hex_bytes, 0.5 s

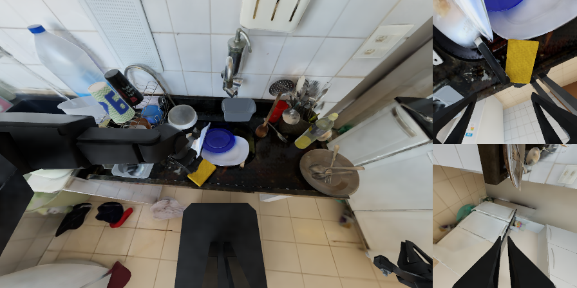R 578 469 -83, 45 35 82, 0 -92 40, 11. L -121 452 175, 3 100 -8, 84 -7 -54, 95. Base. Camera 570, 0 86 50, 100 0 0

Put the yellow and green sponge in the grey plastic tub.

800800800800800800E248008008008008008000A0862797765
